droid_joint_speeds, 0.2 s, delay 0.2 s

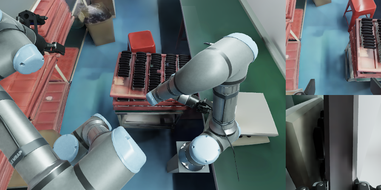R joints -54 -115 -131 -112 64 89, 232 -447 80, -47 -88 -3, -1 -3 100, 37. L joints -45 -54 -111 -86 71 41, 373 363 404, 45 -1 -89, -1 -100 1, 88. Camera -130 -41 936, 48 1 -88, 1 -100 -1

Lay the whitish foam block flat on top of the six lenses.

[0.01, -0.05, 0.00, 0.05, 0.00, 0.00, 1.00, 0.00, 0.00, 0.00, 0.00, 0.00, 0.00, 0.00]
